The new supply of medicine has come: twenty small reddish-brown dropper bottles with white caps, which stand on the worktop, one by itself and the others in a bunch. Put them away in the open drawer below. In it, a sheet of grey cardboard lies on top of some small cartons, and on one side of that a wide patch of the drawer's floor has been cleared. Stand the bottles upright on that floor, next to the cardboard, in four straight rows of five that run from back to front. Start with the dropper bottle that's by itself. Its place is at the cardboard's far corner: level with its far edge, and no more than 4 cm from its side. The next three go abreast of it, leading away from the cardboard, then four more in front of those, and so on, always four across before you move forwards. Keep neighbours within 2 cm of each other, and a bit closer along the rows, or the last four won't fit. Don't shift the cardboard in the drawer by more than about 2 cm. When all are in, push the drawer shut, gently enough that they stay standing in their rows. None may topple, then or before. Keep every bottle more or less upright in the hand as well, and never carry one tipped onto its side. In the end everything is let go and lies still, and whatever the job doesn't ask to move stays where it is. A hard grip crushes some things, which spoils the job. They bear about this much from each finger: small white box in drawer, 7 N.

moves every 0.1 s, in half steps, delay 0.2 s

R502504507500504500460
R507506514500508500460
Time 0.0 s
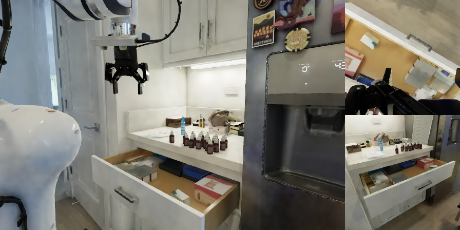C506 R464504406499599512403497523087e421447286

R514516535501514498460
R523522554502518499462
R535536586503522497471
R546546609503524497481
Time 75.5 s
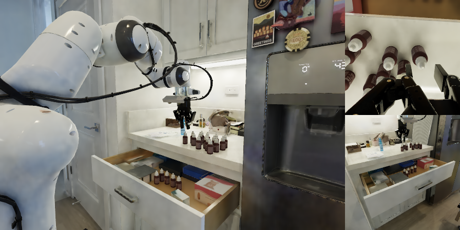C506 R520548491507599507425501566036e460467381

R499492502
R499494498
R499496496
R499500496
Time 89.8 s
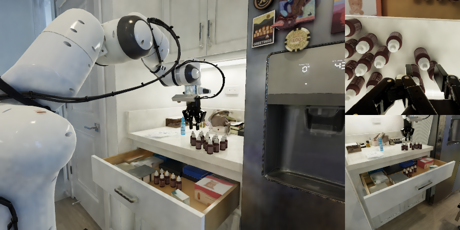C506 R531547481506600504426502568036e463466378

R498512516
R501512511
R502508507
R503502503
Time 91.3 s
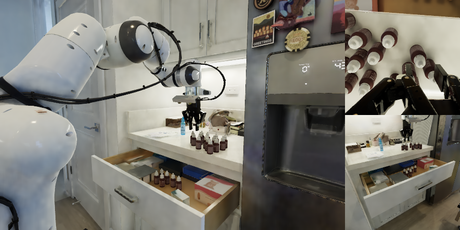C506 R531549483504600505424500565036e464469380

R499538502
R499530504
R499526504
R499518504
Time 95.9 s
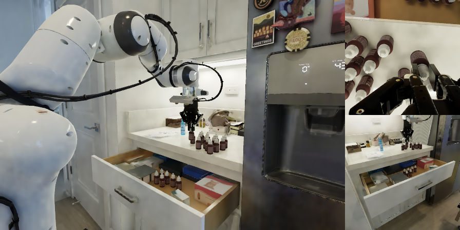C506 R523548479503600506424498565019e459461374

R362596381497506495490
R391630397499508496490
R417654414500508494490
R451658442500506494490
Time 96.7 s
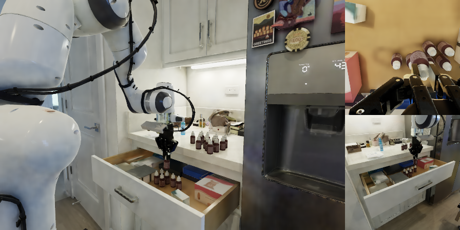C506 R495583457502600505427499568019e450452366

R511584521501504496490
R510570523
R510560525
R513548528
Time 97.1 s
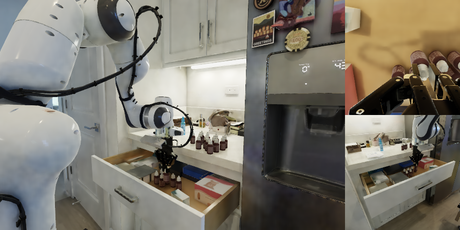C506 R495596456503600504427500569019e452456372

R515542529
R515536529
R515532529
R514526526
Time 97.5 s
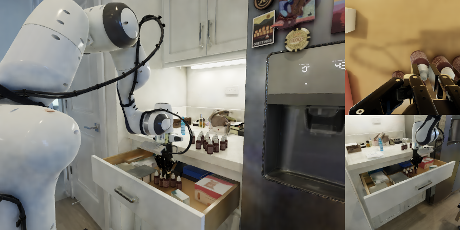C506 R495601456504600504427500568019e453459375

R512520526
R512514524
R510510523
R510510523
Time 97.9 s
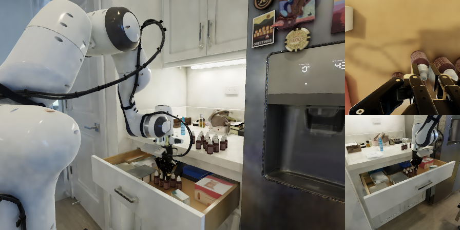C506 R495603457504600504427500568019e454461376

R509510519
R507510514
R504508507
R501502502
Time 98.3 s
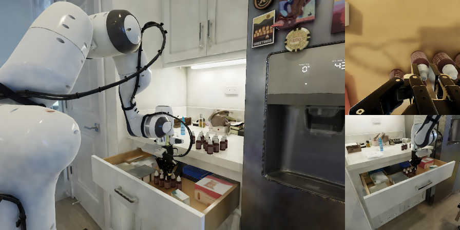C506 R496604459504600505428500570019e454462378

hold
R499496498
R499496496
R499496496
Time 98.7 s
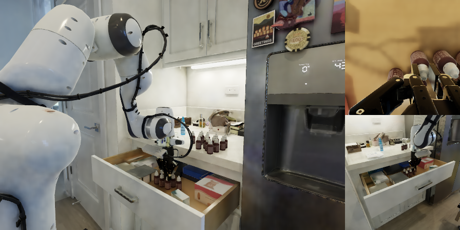C506 R497605460505600505429500570019e455463379

R499496496
R499496496
R499496496
R499496496
R497496495
R497496495500500500514
R497496497500500500510
R497496497500500500510
R497496495
R497498495
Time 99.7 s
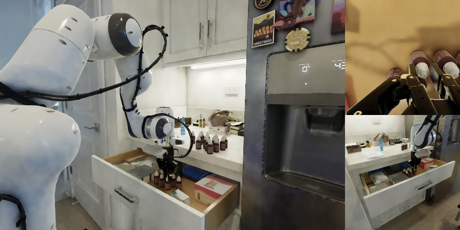C506 R497605460505600505429500570030e455463378

R497498495
hold
hold
hold
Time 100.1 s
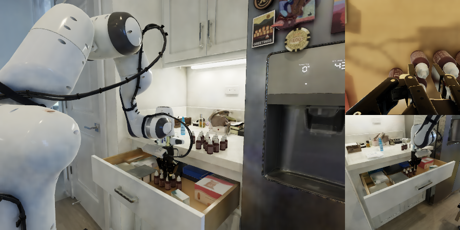C506 R497604459504600505429500570029e455462378

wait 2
R499492502
R499482502
R499456502
R500432500
R499392496
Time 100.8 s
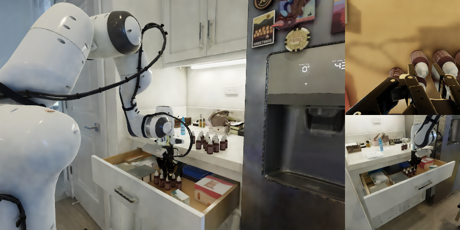C506 R497603460505600506429499570029e454461377

R498360491
R507330498496496499500
R516314502497494497500
R538314520497490495500
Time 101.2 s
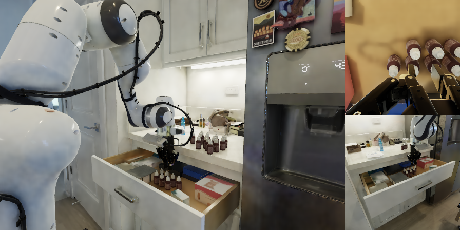C506 R497586462504600508429498570029e452455370

R558322538498488493500
R586350566498484491500
R607376586498482491500
R629416607498482491500
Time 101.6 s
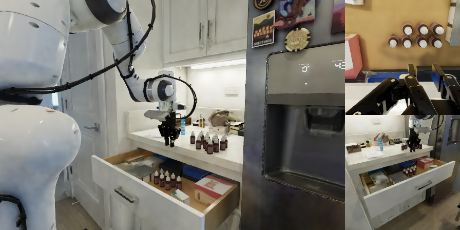C506 R501558467505599511427496568029e450449362

R643448625498482491500
R640486628496482493500
R630512625498482493500
R599536605497484497500
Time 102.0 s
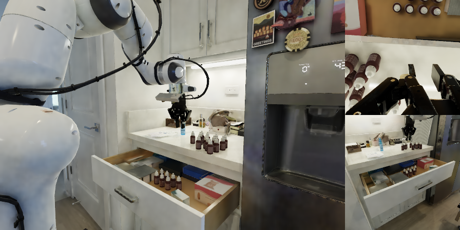C506 R517542480509598515422498563029e454454367

R574548582497488497500
R546540554496490499500
R528528534496492501500
R518514519495494503500
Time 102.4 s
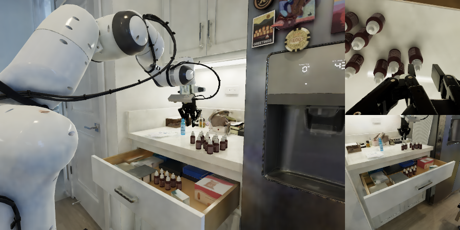C506 R529546491511598516420500560029e460465378

R513506512495494503500
R513506507497496503500
R511510505497496503500
R511512507
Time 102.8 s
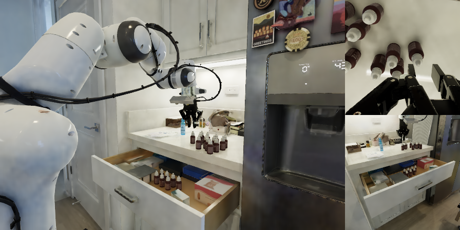C506 R530546493511598515419500559029e462469380

R510506509
R506500508
R500494506
R498492501
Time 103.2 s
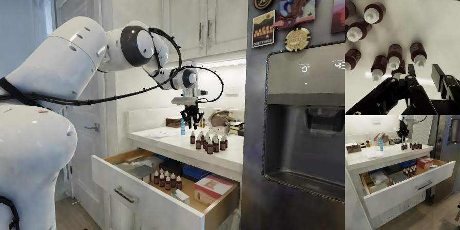C506 R531549494509599514418500558029e463471382

R496494499
R499496498
R497498495
R497500495
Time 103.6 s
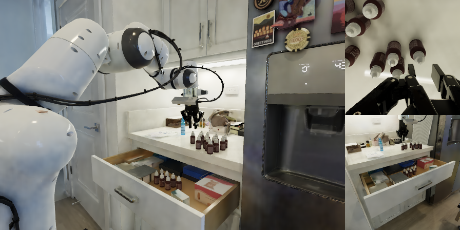C506 R531548494509598514418499557029e464471382

R497500495
R497500495
R497500495
R497500495
R497500495
R497500495
R497500495
R499498496
R499496496
R499496498
hold
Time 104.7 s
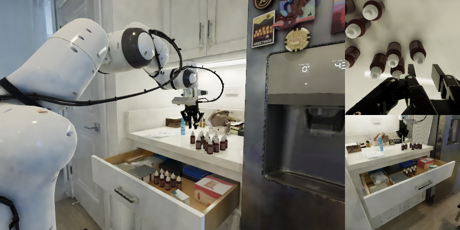C506 R531548494509599514418499557029e464471382

hold
hold
hold
hold
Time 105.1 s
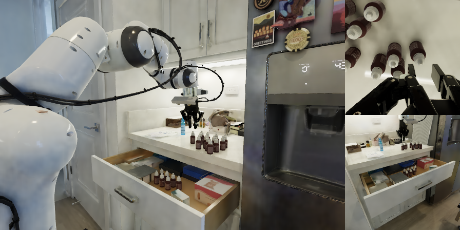C506 R531548494509599514418499558029e463471382

hold
R501514502
R503528503
R503536503
R505540505
R506538510
R507534512
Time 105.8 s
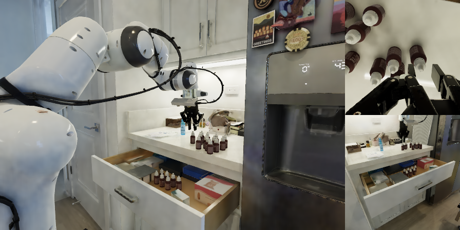C506 R530551492509599513418500558029e463471382

R507530512
R509528515
R509522515
R508516517
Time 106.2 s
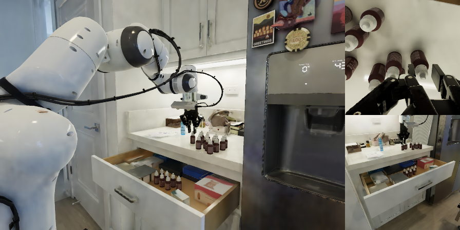C506 R530555492509599513418500558029e463471382

R508512517
R508510517
R510510517
R510510517
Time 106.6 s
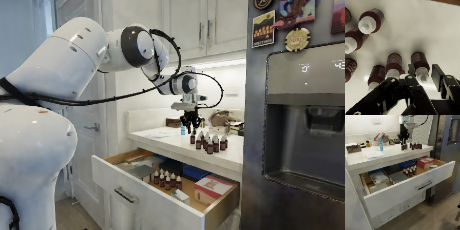C506 R530555492509599513418500558029e463471382

R509510515
R507508512
R506502510
R504498507
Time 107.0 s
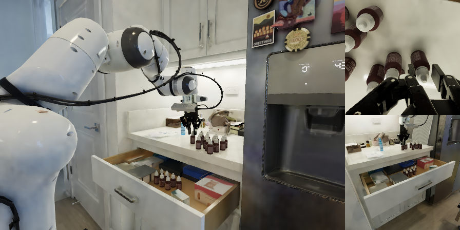C506 R530557493509599514418500558029e463471382

R503496505
R501496502
hold
hold
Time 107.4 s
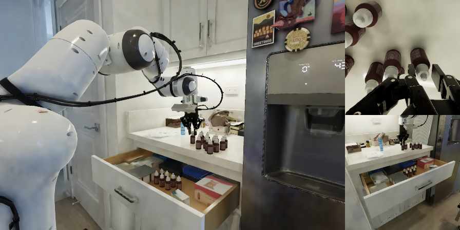C506 R531557494510598515418499558029e464472383

R499500496
R499502496
R499500496
R499500496
R499500496
R497500495
R497500497
R497500497498500499471
R499500498498500499471
